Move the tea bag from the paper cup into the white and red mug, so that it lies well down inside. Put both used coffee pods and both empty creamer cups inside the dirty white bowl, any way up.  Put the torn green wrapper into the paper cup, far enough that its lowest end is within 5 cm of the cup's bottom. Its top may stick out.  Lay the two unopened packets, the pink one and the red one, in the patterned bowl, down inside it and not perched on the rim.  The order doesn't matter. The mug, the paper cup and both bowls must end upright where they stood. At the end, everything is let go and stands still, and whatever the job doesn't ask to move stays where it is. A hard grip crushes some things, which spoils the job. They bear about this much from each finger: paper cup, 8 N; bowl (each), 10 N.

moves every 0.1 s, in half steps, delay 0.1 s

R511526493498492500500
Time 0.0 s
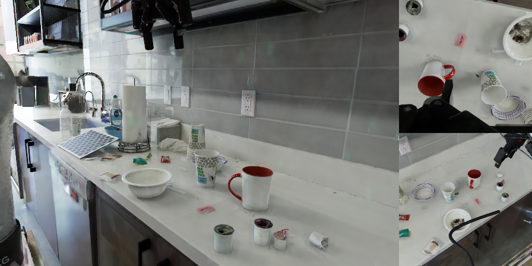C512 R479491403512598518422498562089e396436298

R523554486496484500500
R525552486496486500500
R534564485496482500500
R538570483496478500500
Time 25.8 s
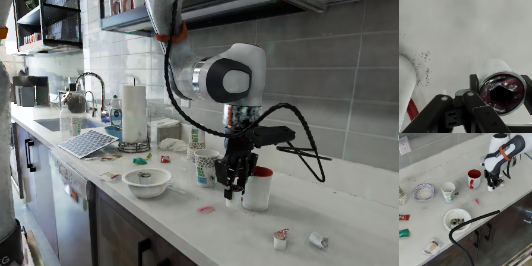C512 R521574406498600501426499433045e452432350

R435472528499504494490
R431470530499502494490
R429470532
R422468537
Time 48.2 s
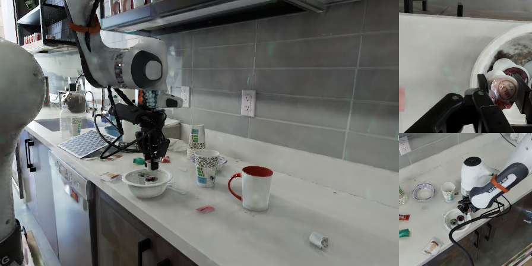C512 R465568438499600503430497571030e435428351

R452520544492508499490
R452532546492508499490
R464548539492508497490
R481556532492506497490
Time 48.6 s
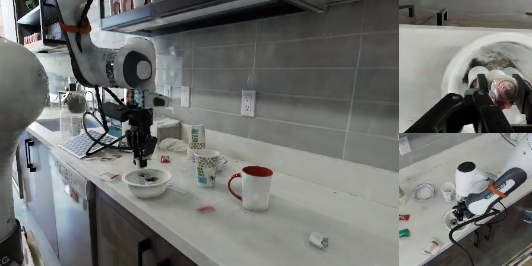C512 R455570443499600502432498573030e434429354

R495556528494506497490
R504552526496506498490
R506542525496504498490
R506536523
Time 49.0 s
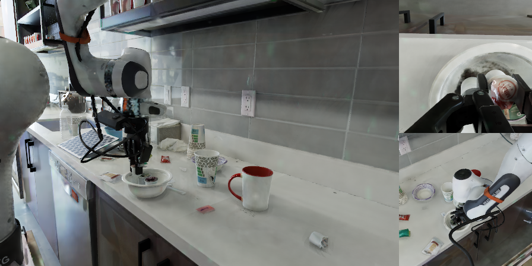C512 R454576444499600501433499574030e435431359

R506530523
R506530521
R506530521
R506530519
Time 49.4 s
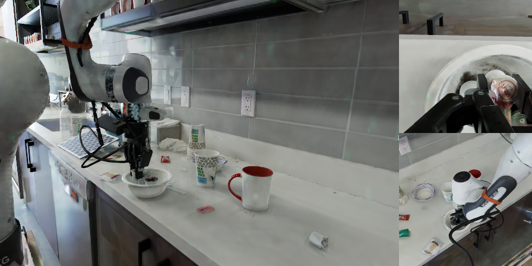C512 R454579444499600500433499574030e436433362

R506528519
R506522519
R506516519
R506512519
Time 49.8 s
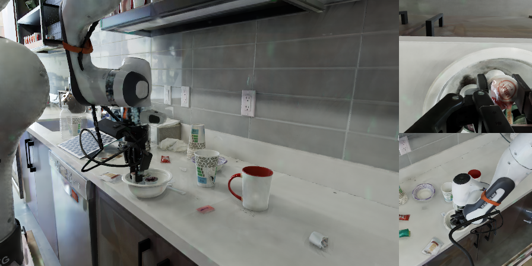C512 R453581444499600500433499574030e437434364

R506510519
R507510515498502498514
R503510510498502500512
R502506504498502500512
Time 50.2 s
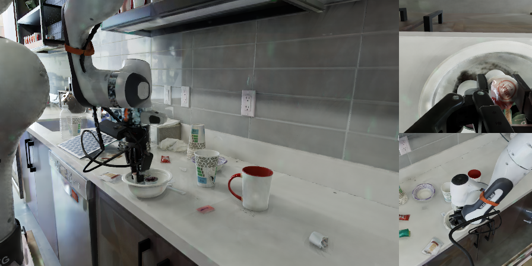C512 R454582447500600500434500575036e437435365

R500502500500502500505
hold
R500496496
R500496496
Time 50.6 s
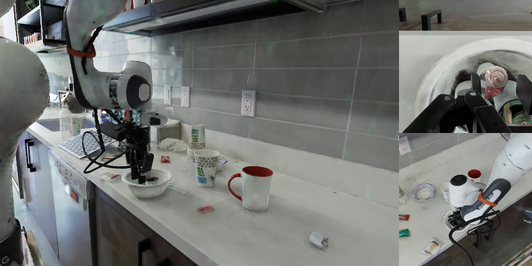C512 R454583447500600500435500576041e438435366

R500496496
R500496496
R500496496
R500496496
R500496496
R500496496
R500496496
R500496496
R499498494
R499500494
R498500496
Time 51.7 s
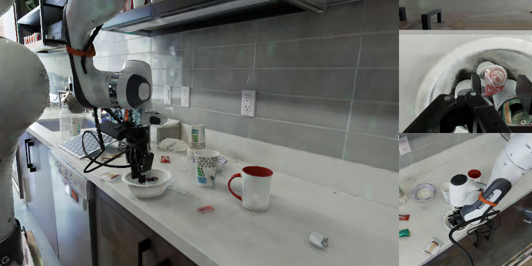C512 R454582447500600500435500576041e437435366

hold
hold
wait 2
R504466498
R508434497
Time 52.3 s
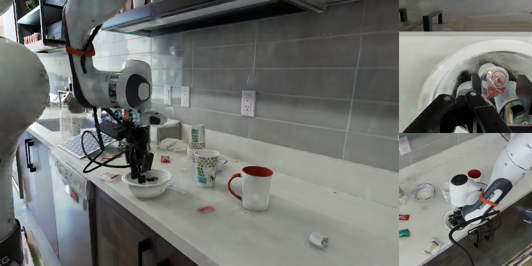C512 R455582447500600500435500576041e437434364

R534430481
R555440465
R573458450
R556478457496500504500
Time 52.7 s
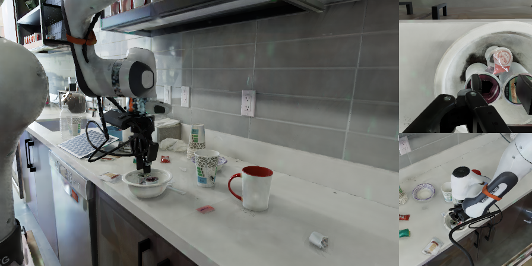C512 R462573445502600501436500577041e437431359

R558492457
R560500457
R570502454
R560502461
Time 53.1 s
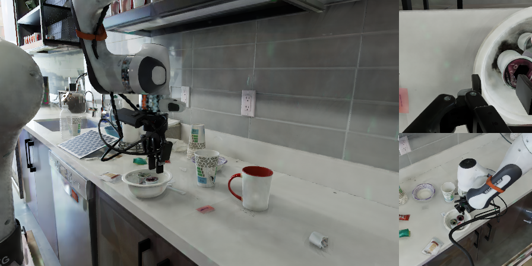C512 R472572438501600500437501577041e438430355

R562500461498498504505
R564500462498498504505
R572502456500498504505
R560500463
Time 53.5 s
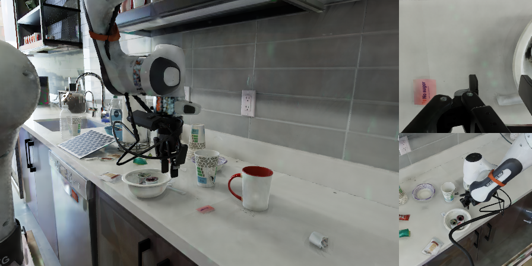C512 R483573433501600500437501578046e440430354

R564502464
R566502464
R574502461500498502500
R563502470
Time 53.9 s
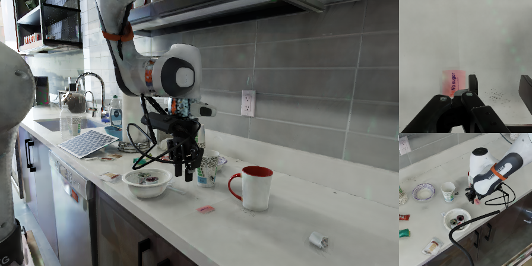C512 R493573426501600500438501578047e443430353

R567504472
R573504473
R583506471
R572506478500498504500
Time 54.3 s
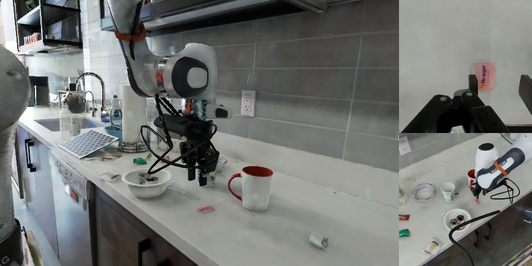C512 R503572419501600500438501579047e445431351

R576510479
R580514479
R589514474498498504500
R574514479
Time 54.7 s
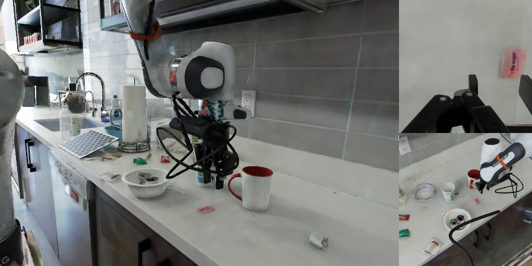C512 R512572415502600501439501579047e447431351

R576514477498498504505
R580514477497498506505
R589514472
R576512479
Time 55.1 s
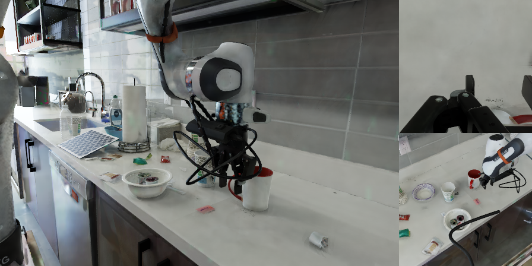C512 R524573409502600501440501580052e452433351

R580514477
R583514475498498504500
R591514472
R576514477
